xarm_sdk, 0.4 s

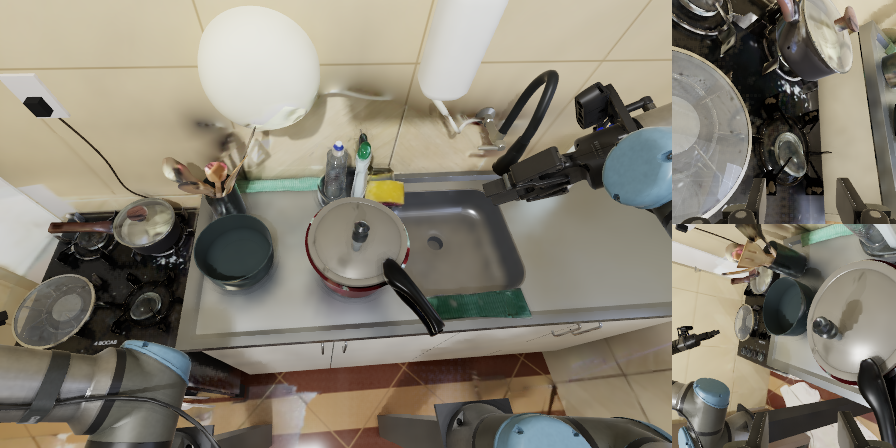R 361 -282 471, 10 75 -66, 17 -66 -73, 47. L 335 762 82, 49 -62 -61, 1 -70 72, 49. Camera 88 4 862, 51 -7 -86, -8 -100 3
right.set_servo_cartesian([360.6, -282.1, 471.0, -131.9, -11.1, 2.5])
right.set_gripper_position(460)
left.set_servo_cartesian([335.0, 762.4, 82.3, 130.5, -19.7, 22.1])
left.set_gripper_position(479)

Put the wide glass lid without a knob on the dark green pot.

right.set_servo_cartesian([360.6, -282.0, 471.2, -131.9, -11.2, 2.4])
right.set_gripper_position(463)
left.set_servo_cartesian([253.4, 824.0, 38.2, 115.2, -11.5, 45.7])
left.set_gripper_position(453)
